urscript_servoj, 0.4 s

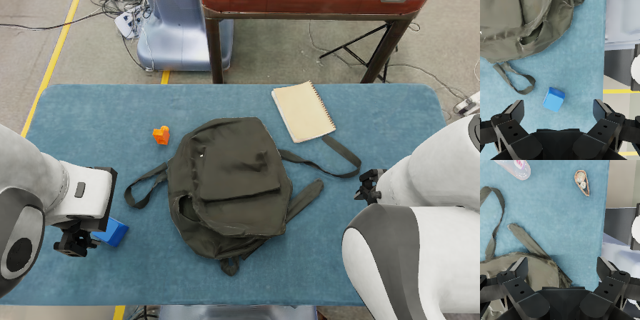R joints 1 -41 -1 -153 0 113 45, 329 -247 307, -1 1 -100, -100 -1 1, 85. L joints 0 -41 1 -154 1 113 46, 332 254 308, 0 1 -100, -100 2 0, 85. Camera 216 -19 861, 39 1 -92, 1 -100 -1
servoj([0.0164, -0.7073, -0.0118, -2.6774, -0.0010, 1.9637, 0.7911]) # right
rq_move(0) # right
servoj([-0.0064, -0.7116, 0.0125, -2.6804, 0.0189, 1.9734, 0.7996]) # left
rq_move(0) # left

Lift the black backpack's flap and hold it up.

servoj([-0.0573, -0.7080, -0.0844, -2.7746, -0.0273, 2.1258, 0.6881]) # left
